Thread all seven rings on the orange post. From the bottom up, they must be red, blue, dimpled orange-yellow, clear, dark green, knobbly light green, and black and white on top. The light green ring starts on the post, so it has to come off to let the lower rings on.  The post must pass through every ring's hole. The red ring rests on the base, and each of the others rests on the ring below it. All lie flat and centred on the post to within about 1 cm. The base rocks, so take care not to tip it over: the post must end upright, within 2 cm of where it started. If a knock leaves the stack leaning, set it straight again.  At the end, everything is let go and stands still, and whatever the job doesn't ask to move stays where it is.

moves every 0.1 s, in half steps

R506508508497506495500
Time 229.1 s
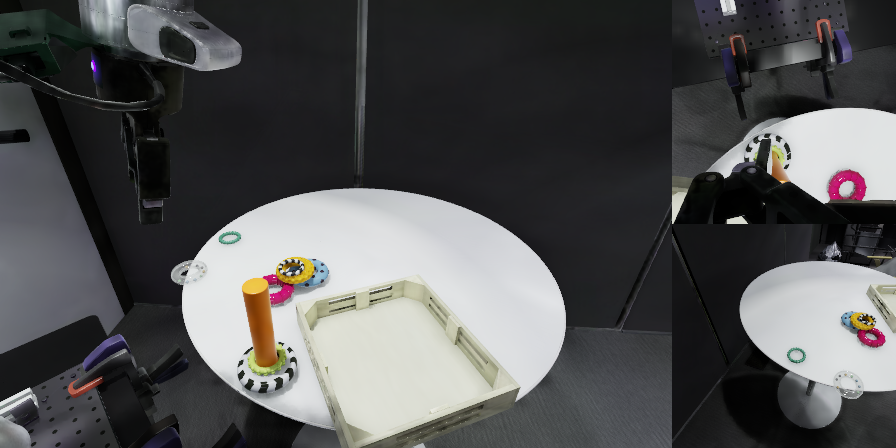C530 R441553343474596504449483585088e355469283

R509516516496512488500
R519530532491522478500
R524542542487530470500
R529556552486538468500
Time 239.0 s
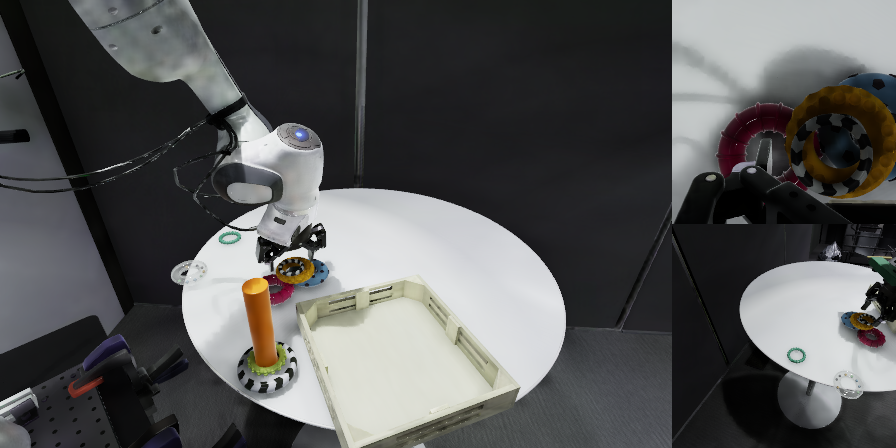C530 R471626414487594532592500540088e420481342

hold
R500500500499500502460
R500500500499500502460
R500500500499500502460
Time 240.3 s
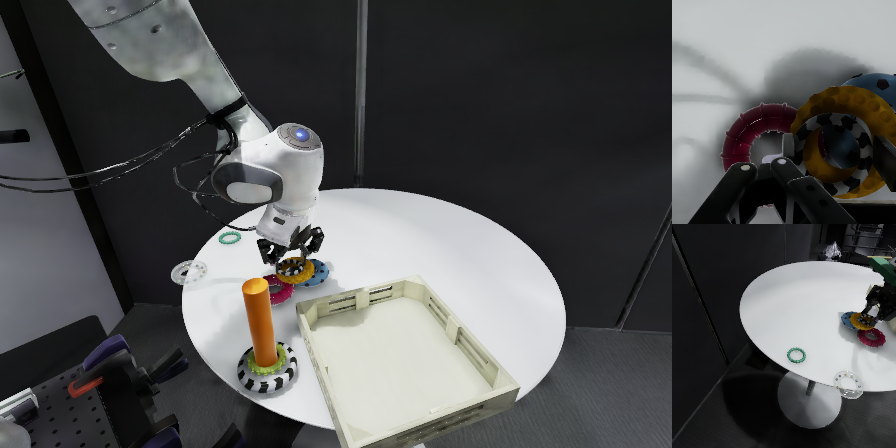C530 R471626413486594531592501540059e420481341

R504500501
hold
hold
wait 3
R502476501
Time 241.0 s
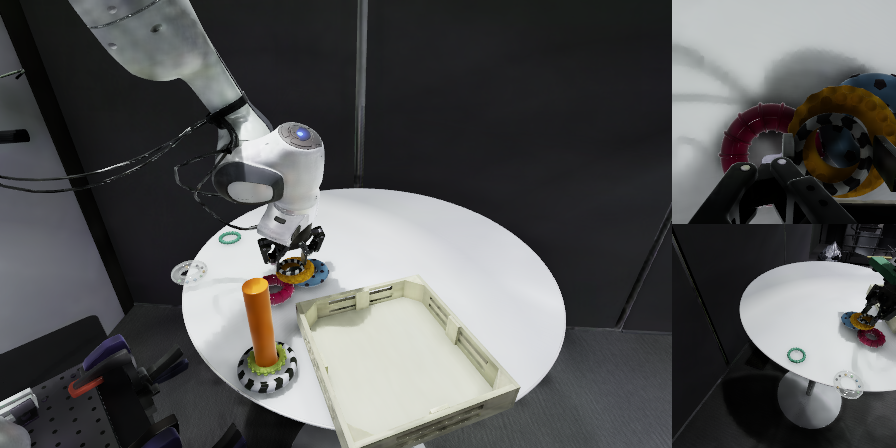C530 R471626414486594531592501540059e420480341

R504450501
R533452509
R559460513
R574478518
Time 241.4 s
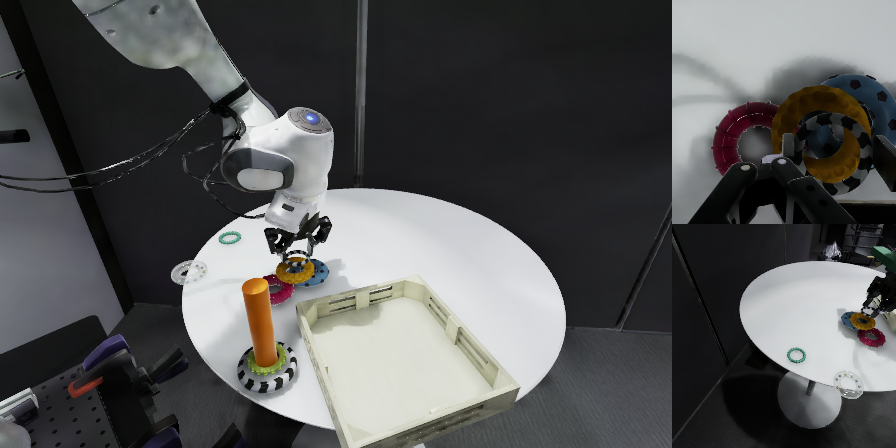C530 R475620414486594531592501540059e419479340

R583502524
R587524529
R592540535
R570542530
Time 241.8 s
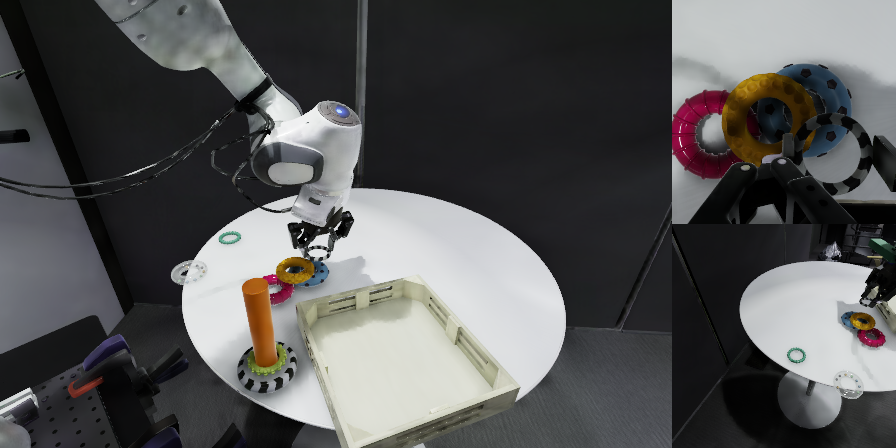C530 R488619417486594531592500540059e423483342

R571546532
R575546536
R586544539
R588550538
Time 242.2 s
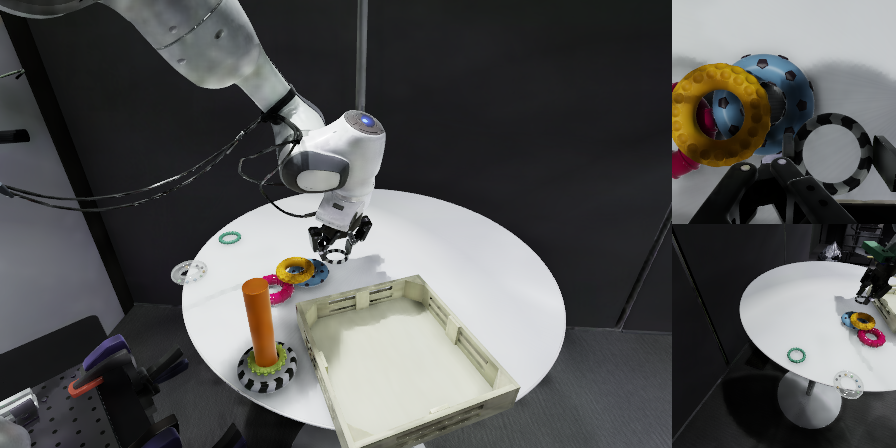C530 R498623420486594531592501540059e430491345

R585554537
R566550530
R548552527
R533552522
